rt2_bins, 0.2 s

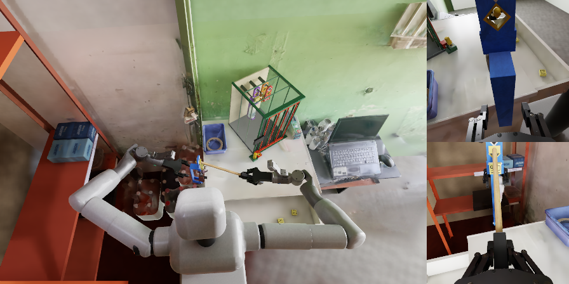R 318 -191 166, 18 97 -15, 98 -18 0, 18. L 371 99 142, -20 -89 -42, -98 22 0, 51. Camera -133 -25 1241, 52 -1 -85, -5 -100 -1

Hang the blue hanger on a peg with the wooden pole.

0 128 128 128 128 128 128 255 129 130 129 128 128 128 72
